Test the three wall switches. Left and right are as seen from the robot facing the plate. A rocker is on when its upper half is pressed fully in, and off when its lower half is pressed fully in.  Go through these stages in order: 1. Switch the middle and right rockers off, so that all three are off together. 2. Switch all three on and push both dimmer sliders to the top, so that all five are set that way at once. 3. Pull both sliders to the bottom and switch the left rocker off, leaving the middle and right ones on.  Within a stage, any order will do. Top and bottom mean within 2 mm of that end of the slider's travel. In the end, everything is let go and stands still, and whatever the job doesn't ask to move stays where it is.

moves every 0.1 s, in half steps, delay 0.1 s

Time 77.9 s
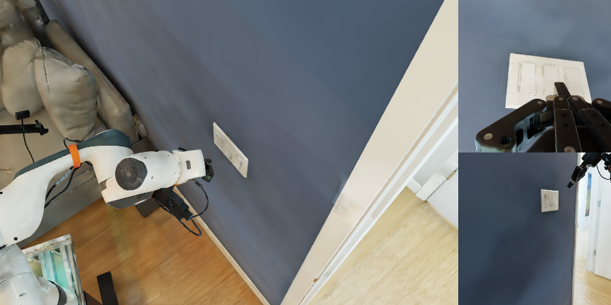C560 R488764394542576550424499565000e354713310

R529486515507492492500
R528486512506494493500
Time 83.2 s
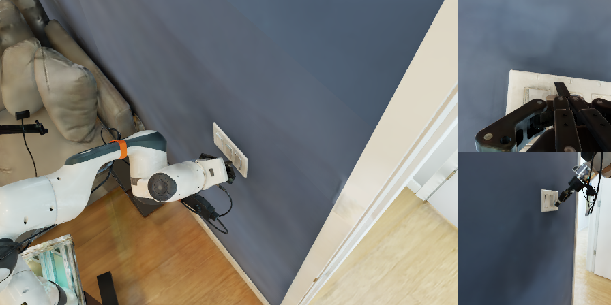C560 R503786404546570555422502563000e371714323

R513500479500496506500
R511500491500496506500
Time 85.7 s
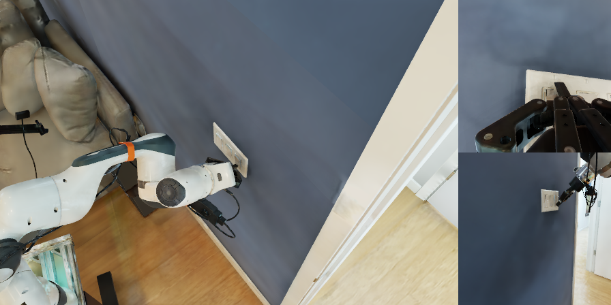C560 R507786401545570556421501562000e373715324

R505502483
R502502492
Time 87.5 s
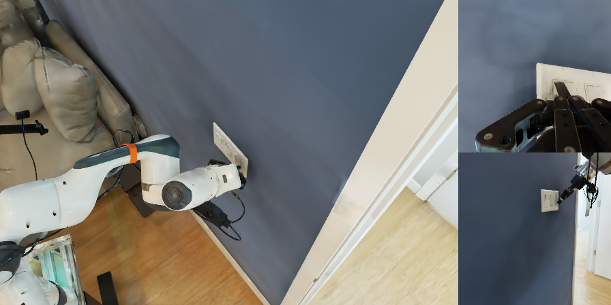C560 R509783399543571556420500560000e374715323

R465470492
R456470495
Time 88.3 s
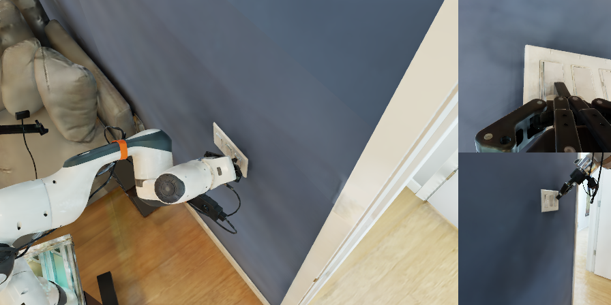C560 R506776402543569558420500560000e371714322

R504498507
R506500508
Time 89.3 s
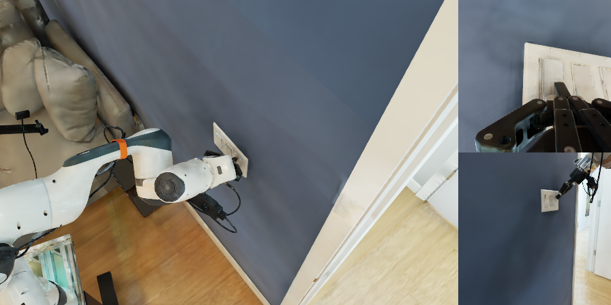C560 R506776402543569557420500560000e371714322

R443500514
R449502522
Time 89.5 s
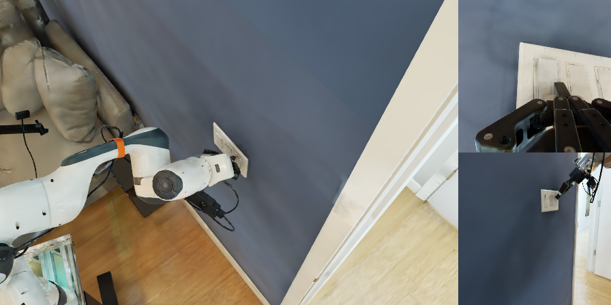C560 R503776405543569557420500560000e370714321

R460502523
R468504524
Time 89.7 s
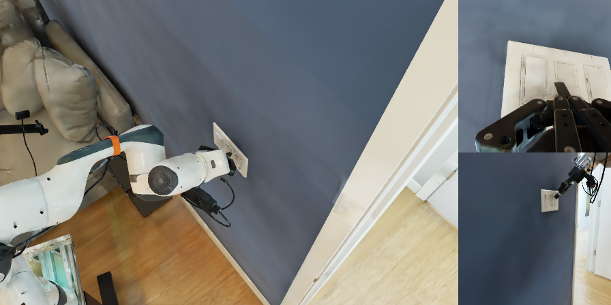C560 R501776407543569558420500560000e369714321

R472504523
R477504514
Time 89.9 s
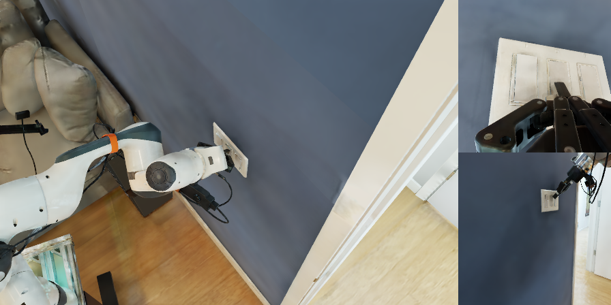C560 R500775409543569558420500560000e369714322

R487504509
R496506507
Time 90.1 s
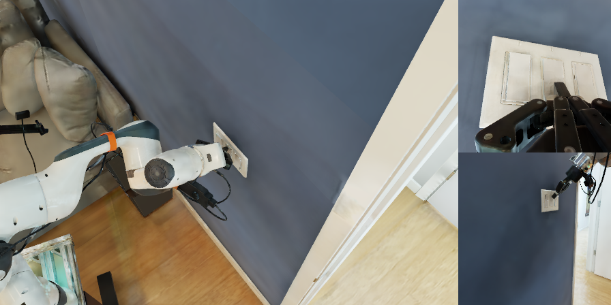C560 R499775411543569558420500560000e369714322

R502506507
R503506505
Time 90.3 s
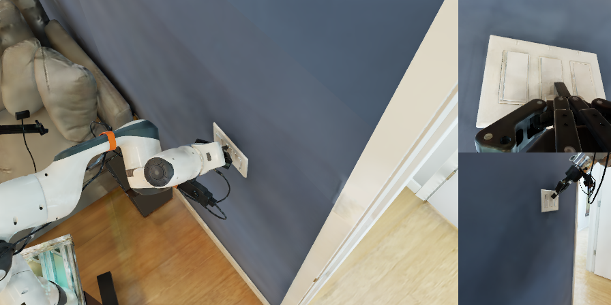C560 R499775411543569558420500560000e369714322

R505504506
R507502506
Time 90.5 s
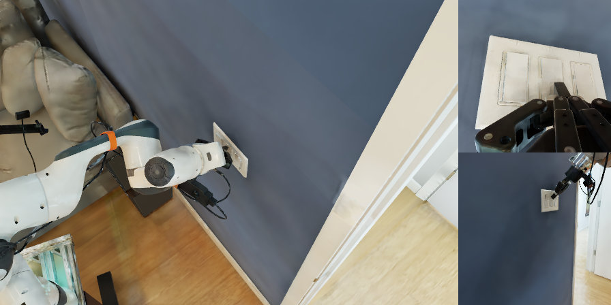C560 R499776411543570558420500560000e369714322

R510502509
R512502510
R512502510
R512502510
R512502510
R512502510
R512502510
R512502510
R512502510
R512502510
R495502496
R476502482
R464518489
R451532496
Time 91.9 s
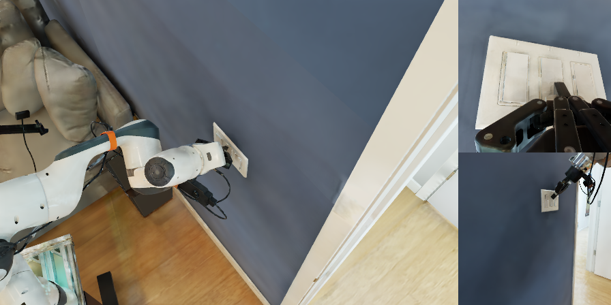C560 R499776411543570558420500560000e369714322

R450544512
R457548527
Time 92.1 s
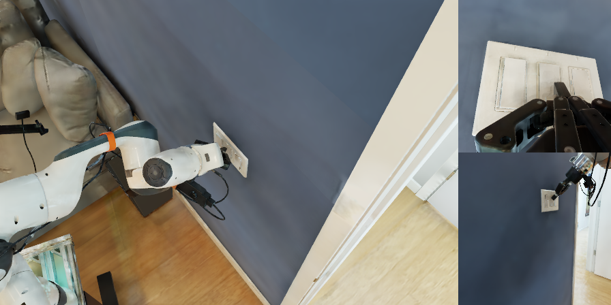C560 R497778412543570557420500560000e368714322

R469538526
R483530522
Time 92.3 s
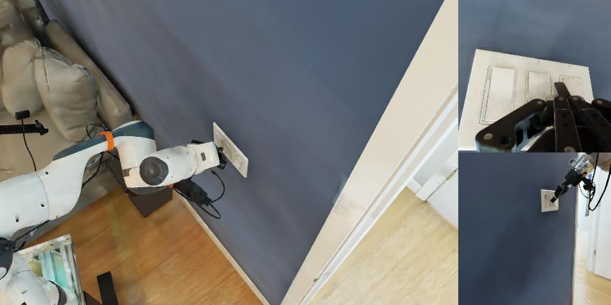C560 R494782415543570557420501560000e368714323

R494518513
R498512508
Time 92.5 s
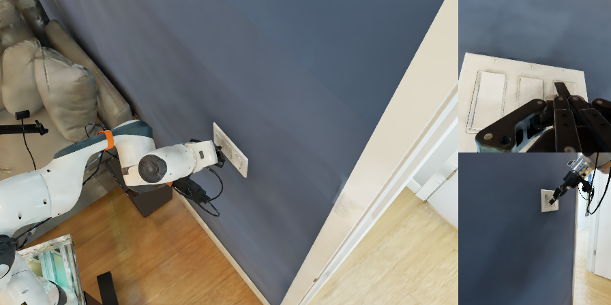C560 R494784416543570556420501560000e369714324

R500504506
R502500509
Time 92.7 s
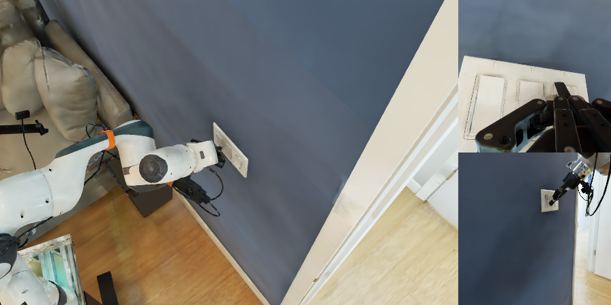C560 R495785416543571556420502560000e369714324

R503498511
R505498512
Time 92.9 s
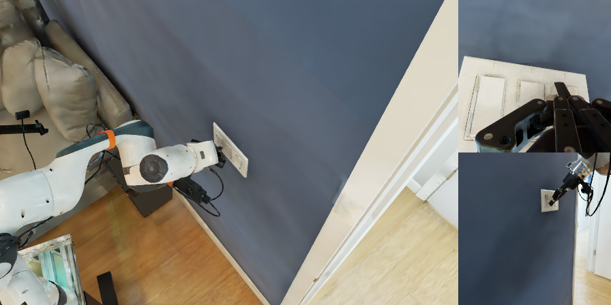C560 R495785416543571556420502560000e369714324

R506500514
R506500514
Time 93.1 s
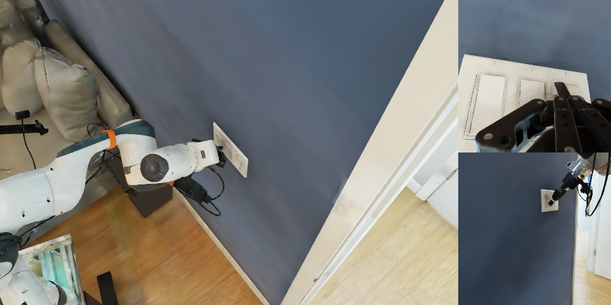C560 R495785417543571556420502560000e370714324

R508498515
R509498517
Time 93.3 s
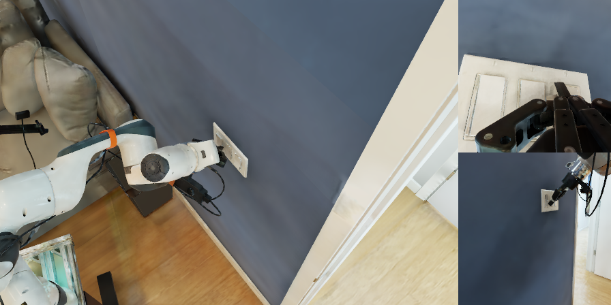C560 R495785417543571556420502560000e370714325

R511490518
R513480519
R513474519
R513466519
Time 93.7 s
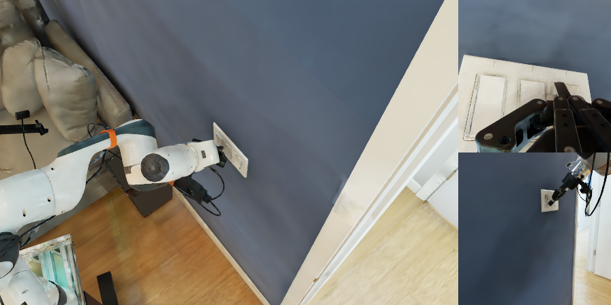C560 R495785417543571556420501560000e370714325

R513460519
R513456519
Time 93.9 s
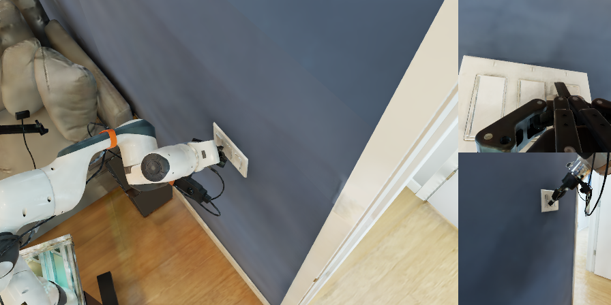C560 R495784417543571556420500561000e370714325

R513450519
R513446519
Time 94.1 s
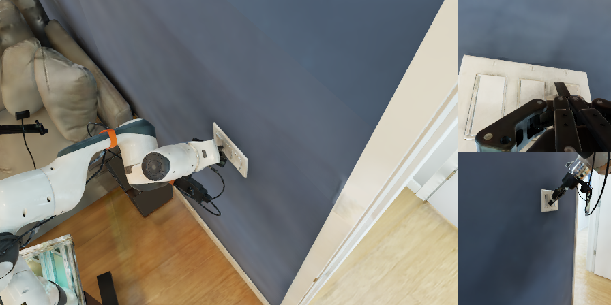C560 R495784417542571556420500561000e370714325

R513442519
R513440519
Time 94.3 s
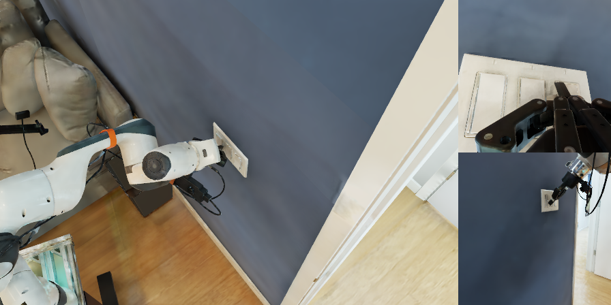C560 R495783417542572556420500560000e370714324

R513440519
R513440519
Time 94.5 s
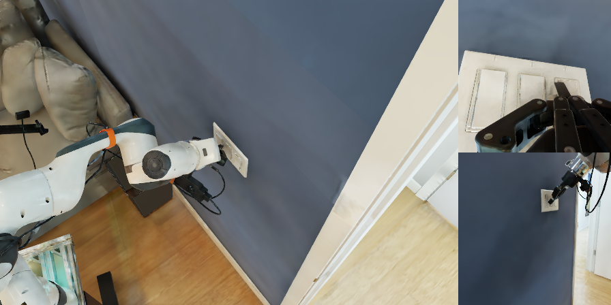C560 R495782417542572556420500560000e370714324

R493452502
R476464489
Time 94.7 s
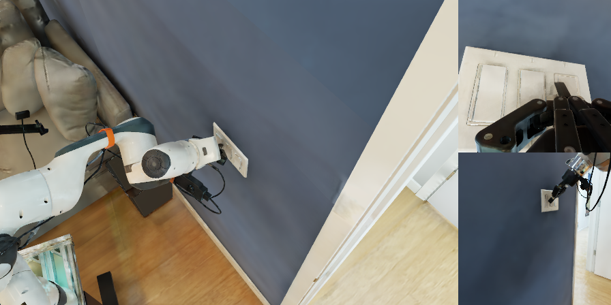C560 R495781417542572556420500560000e369714324

R473470486
R464474489
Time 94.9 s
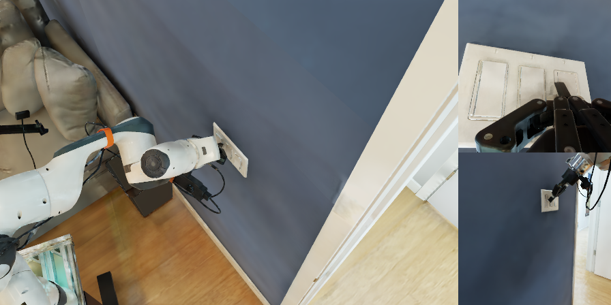C560 R495779417542571556420500560000e369714323

R456480493
R463492506
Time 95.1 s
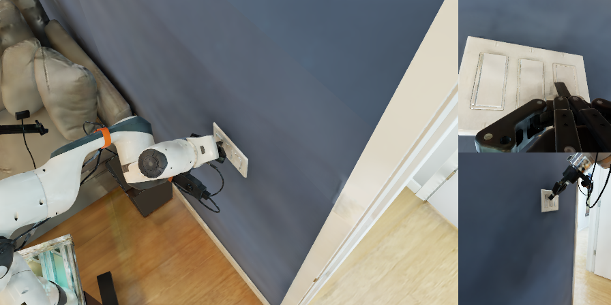C560 R494776417543570557420500560000e367714322

R473500513
R484504512
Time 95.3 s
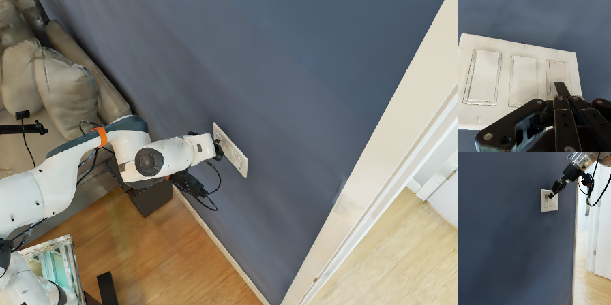C560 R493776418543570558420500560000e367714322

R492506506
R499506504
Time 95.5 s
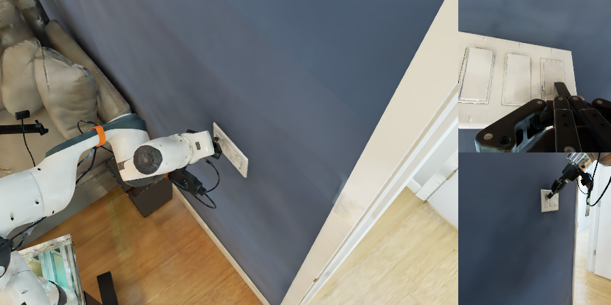C560 R492775419543570558420500560000e367714322

R504506501
R505504504
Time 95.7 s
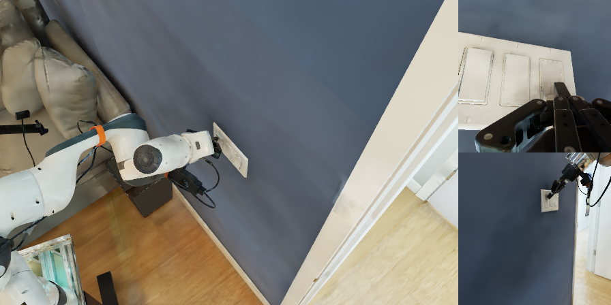C560 R492776419543570558420500560000e367714322

R507502504
R507500506
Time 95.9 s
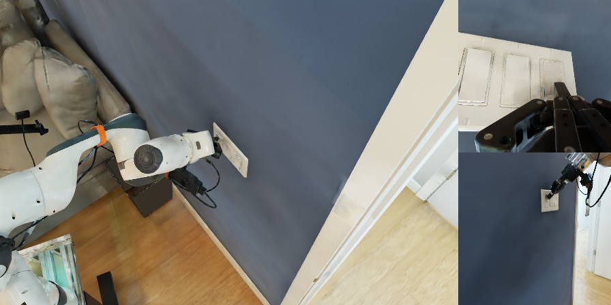C560 R492776420543570558420500560000e367714322

R508500507
R508502507
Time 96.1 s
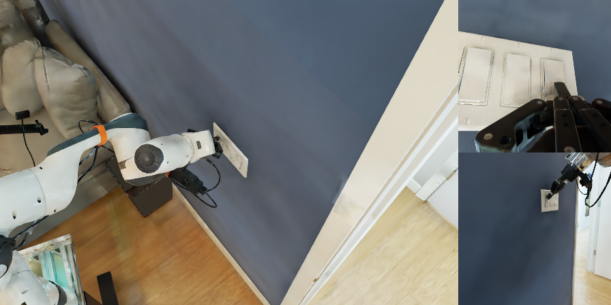C560 R492776420543570558420500560000e367714323

R510502509
R514502510
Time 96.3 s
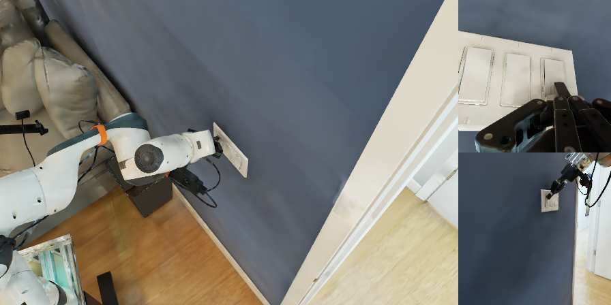C560 R492776420543570558420500560000e367714323

R515502513
R517502513
R517502513
R517502513
R517502513
R517502513
R517502513
R517502513
R517502513
R517502513
R498502499
R478502483
R479506473
R479510465
R493514467
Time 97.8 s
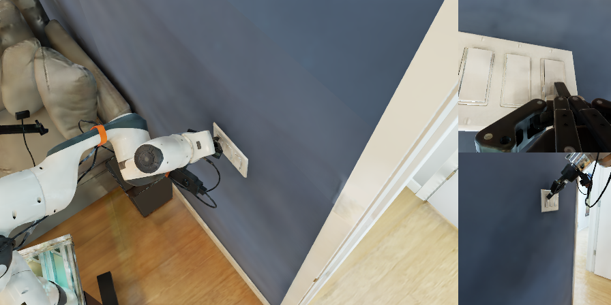C560 R492776420543570557420500560000e367714323

R509516471
R513512479
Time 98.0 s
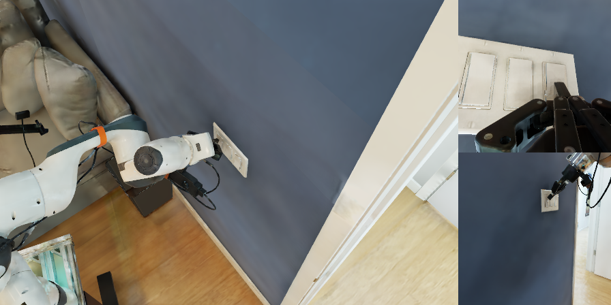C560 R492777418543570557421500561000e367714322

R512510489
R509508497
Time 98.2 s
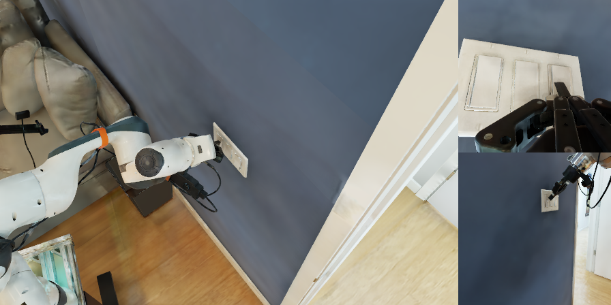C560 R494778417543570556421500561000e367714322

R510504501
R511502503
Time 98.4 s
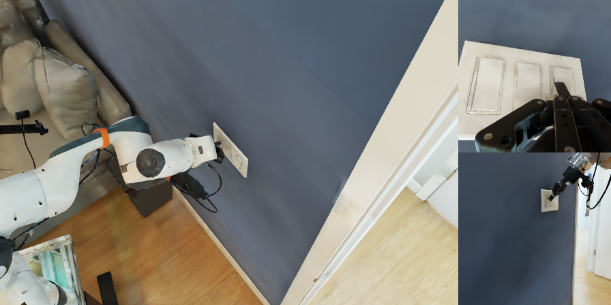C560 R494778417543570556421500561000e368714323

R511500503
R511500503
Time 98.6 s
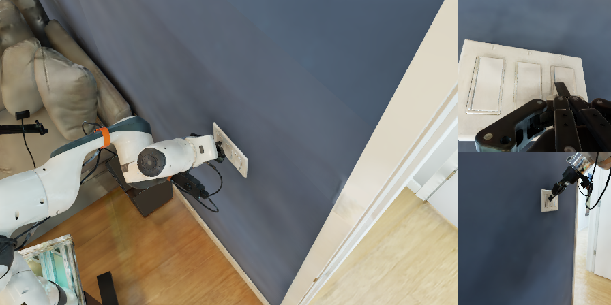C560 R494778417543570556421500561000e368714323

R515498507
R517498507
R520498510
R518506510
R516514509
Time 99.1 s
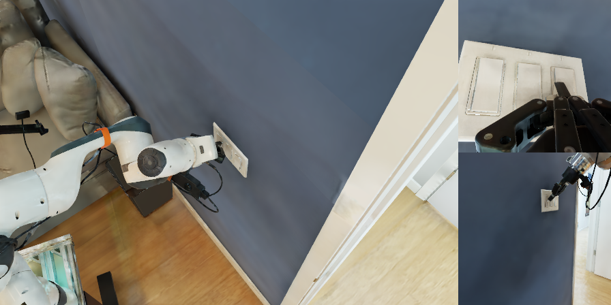C560 R494779417543571556421500561000e368714323

R517520507
R517522507
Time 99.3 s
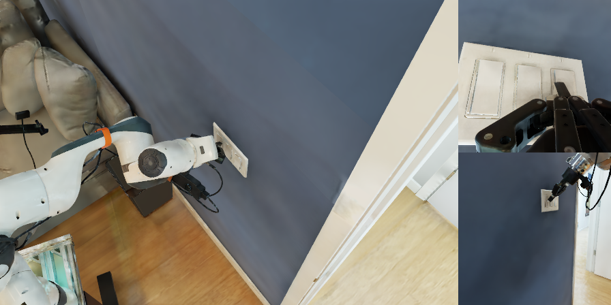C560 R494780417543571556421500561000e368714323

R517522507
R517520507
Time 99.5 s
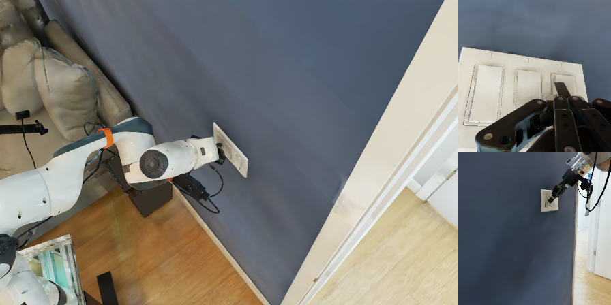C560 R494781417542571556421499561000e369714324

R517516507
R517514507
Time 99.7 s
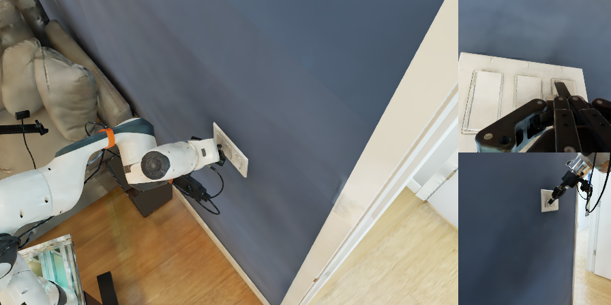C560 R494783417541572556420499560000e369714324

R516512509
R514514508
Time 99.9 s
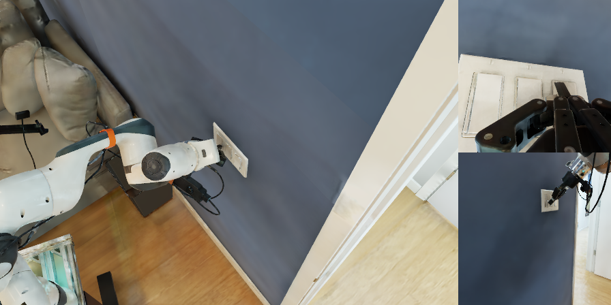C560 R495783417542571556420499560000e370714324

R497508495
R478504483
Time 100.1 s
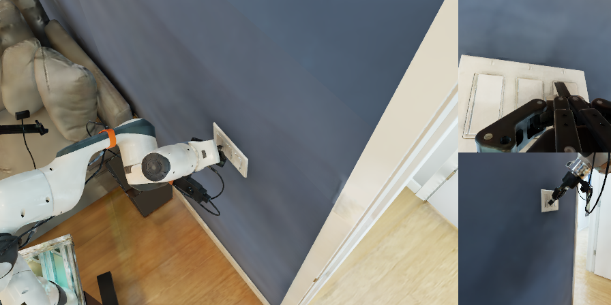C560 R495784417542571556420499561000e370714324

R478502483
R466506490
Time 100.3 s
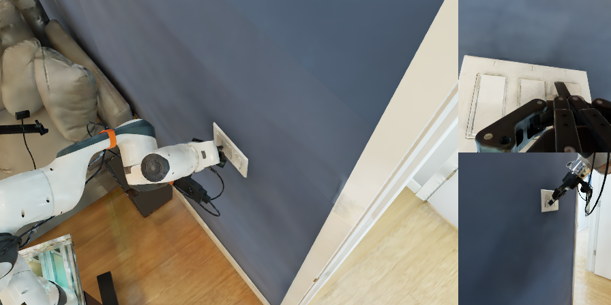C560 R495784416543571556421500561000e370714324

R457508496
R462512507
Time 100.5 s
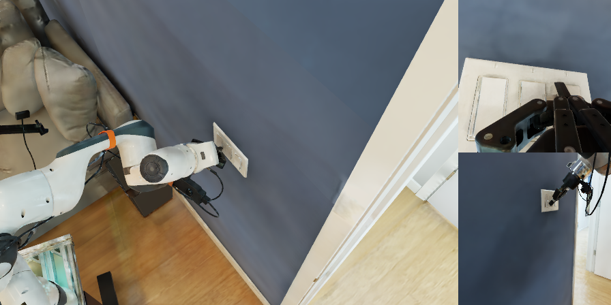C560 R494785416544571556421500561000e369714324

R470512516
R480510517
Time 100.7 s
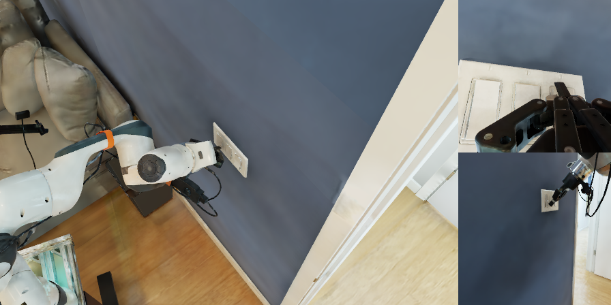C560 R493785418543571556421501561000e369714324

R488508513
R495508509
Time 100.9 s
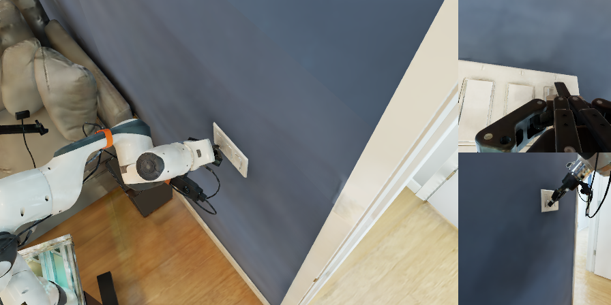C560 R492786419543570556420501560000e369714324

R500506508
R502504509
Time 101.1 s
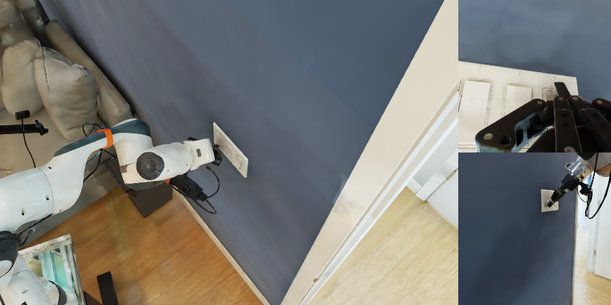C560 R492786419543571556420501560000e369714325

R503500509
R505498512
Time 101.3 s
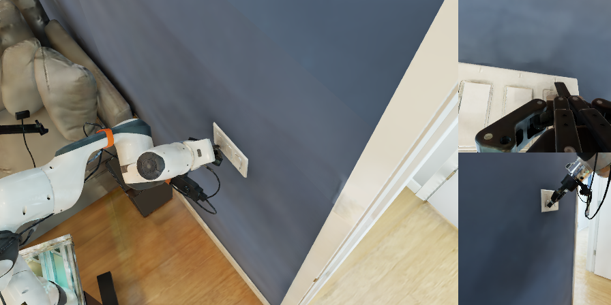C560 R493787419543571556420501560000e369714325

R505498512
R507498512
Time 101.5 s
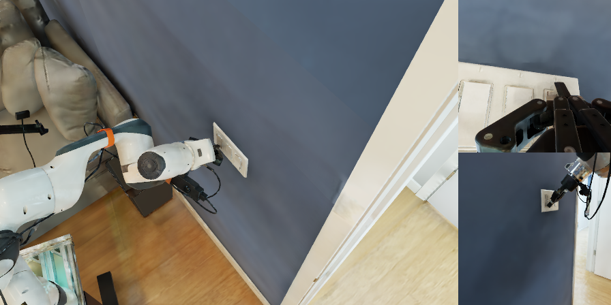C560 R493787419543571556420501560000e370714325

R507498512
R508498515
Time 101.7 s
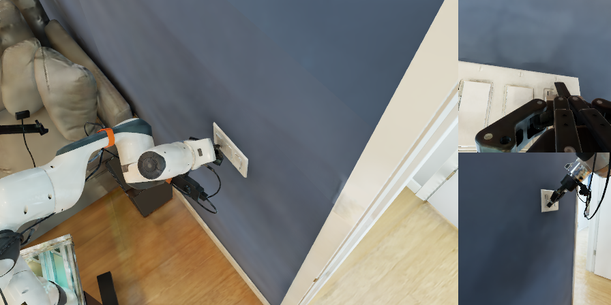C560 R493787419543571556420501560000e370714325

R511498518
R513498519
R513498519
R513498519
R513498519
R513498519
R513498519
R513498519
R513498519
R513498519
R493498502
R472498488
R484488462
R494480438
R512470418
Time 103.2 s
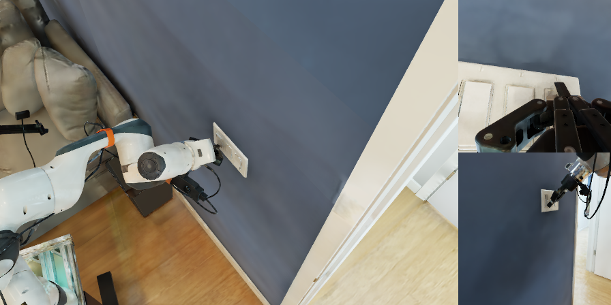C560 R493786418544570556421501561000e369714325

R523466409
R521470416
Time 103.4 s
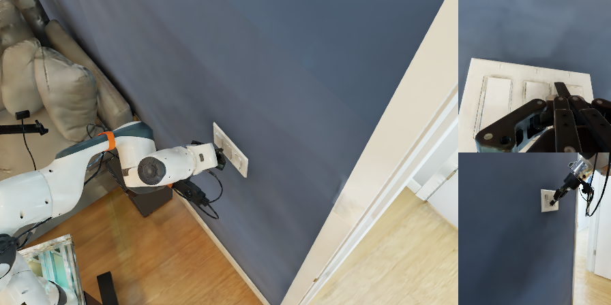C560 R496784413546570555422502562000e369714323

R530466428500496506500
R537466440500494506500
